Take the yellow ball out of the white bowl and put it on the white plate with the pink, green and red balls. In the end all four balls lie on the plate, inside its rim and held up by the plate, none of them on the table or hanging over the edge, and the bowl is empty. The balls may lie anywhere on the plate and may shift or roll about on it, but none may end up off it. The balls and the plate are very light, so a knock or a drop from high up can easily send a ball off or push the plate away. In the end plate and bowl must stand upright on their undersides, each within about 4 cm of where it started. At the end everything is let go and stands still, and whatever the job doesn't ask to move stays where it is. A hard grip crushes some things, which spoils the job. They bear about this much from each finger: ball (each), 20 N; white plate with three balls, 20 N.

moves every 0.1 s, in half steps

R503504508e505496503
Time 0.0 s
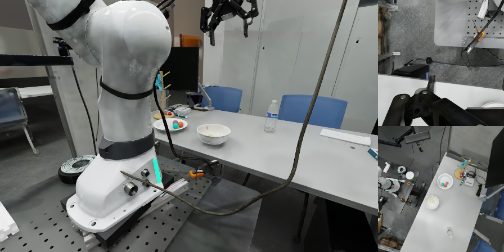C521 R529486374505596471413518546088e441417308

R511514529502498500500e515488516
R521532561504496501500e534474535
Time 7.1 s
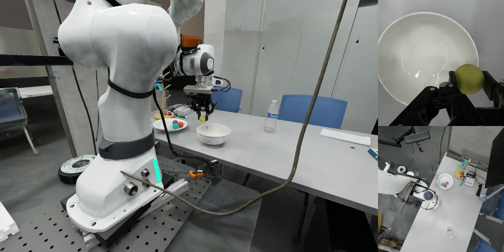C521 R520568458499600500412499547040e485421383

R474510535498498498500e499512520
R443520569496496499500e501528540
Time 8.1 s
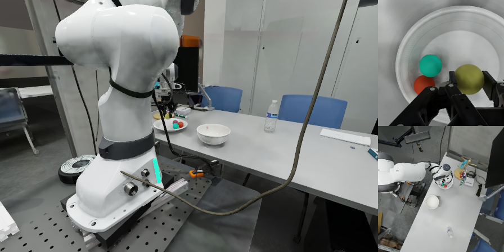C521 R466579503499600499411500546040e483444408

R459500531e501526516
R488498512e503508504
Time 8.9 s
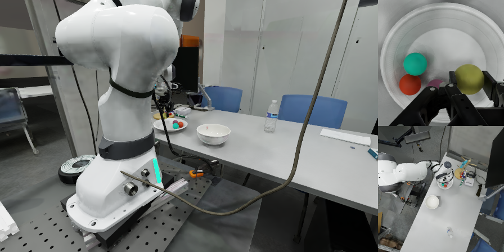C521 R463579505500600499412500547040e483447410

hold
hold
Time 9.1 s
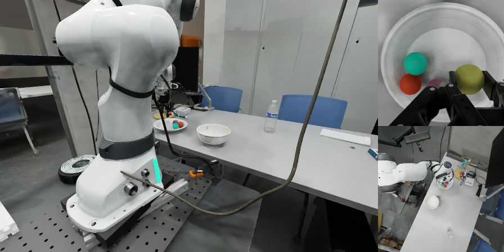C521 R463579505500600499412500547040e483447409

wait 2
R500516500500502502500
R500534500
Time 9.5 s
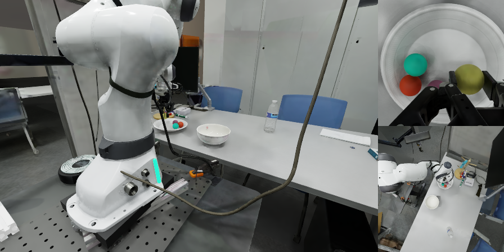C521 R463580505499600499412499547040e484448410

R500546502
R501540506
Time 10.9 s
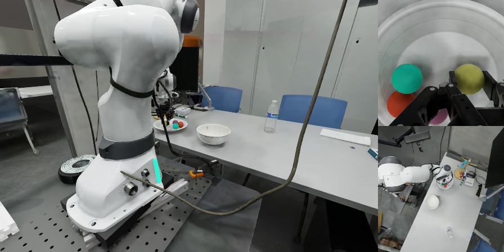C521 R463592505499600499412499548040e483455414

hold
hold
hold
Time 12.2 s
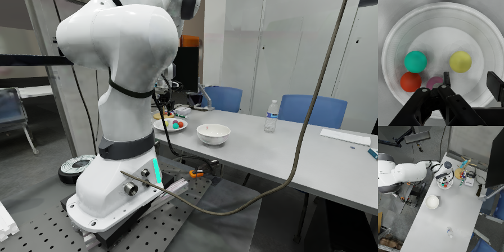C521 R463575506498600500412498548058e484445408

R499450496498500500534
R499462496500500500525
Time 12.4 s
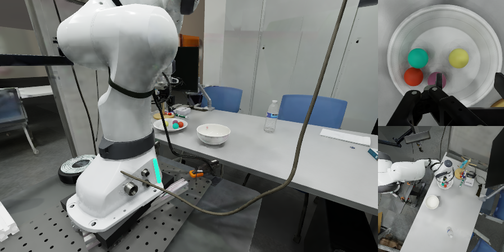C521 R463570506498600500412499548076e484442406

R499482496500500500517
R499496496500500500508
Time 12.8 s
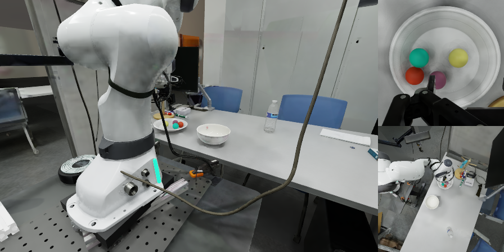C521 R463569505498600500412499548088e484441406

hold
hold
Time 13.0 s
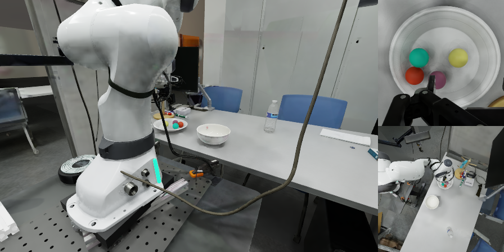C521 R463569505498600500412499548088e484441406

hold
hold
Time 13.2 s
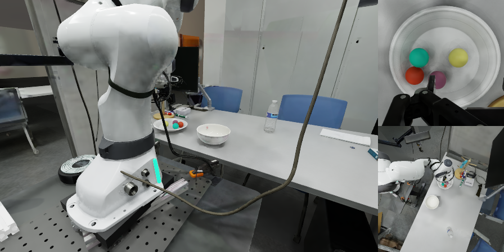C521 R463569505498600500412499548088e484441406

hold
hold
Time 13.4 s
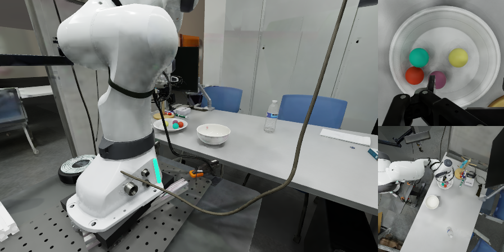C521 R463569505498600500412499548088e484441406

hold
hold
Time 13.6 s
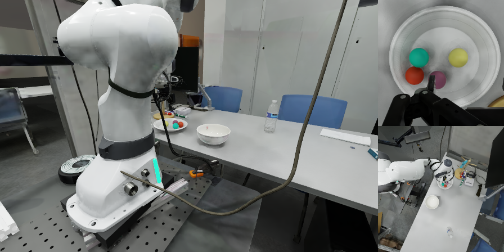C521 R463569505498600500412499548088e484441406

hold
hold
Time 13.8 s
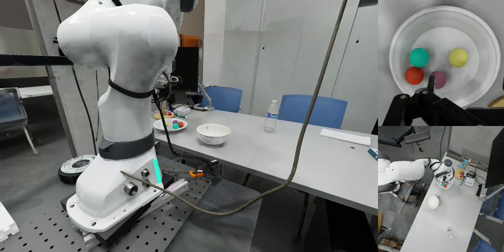C521 R463569505498600500412499548088e484441406

done
